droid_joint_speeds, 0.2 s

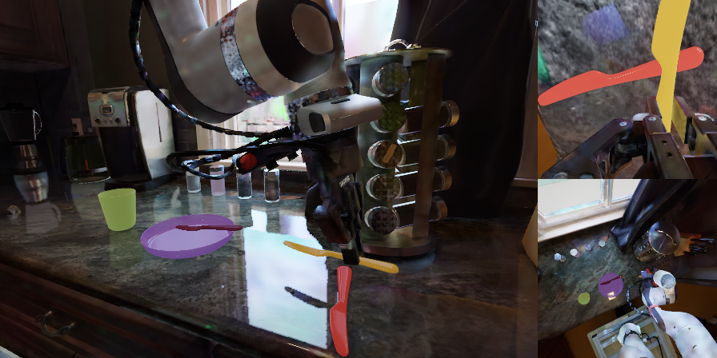R joints -54 8 7 -147 -36 164 85, 341 -343 58, 2 -23 -97, 99 -13 5, 15. Camera -36 -393 252, 88 41 -23, 42 -91 -3

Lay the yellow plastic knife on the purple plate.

[0.12, -0.16, 0.03, -0.20, -0.14, 0.01, 0.26, 1.00]
